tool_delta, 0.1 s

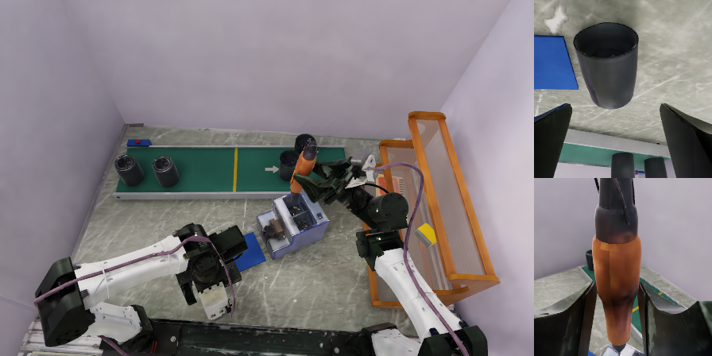R 99 615 424, -78 -30 56, 58 2 82, 38. L -147 876 274, -1 100 0, -89 -1 -46, 89. Camera 985, 2 84 54, 100 -2 0

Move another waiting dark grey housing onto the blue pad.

R500500500500500500482 L499497502500500499501
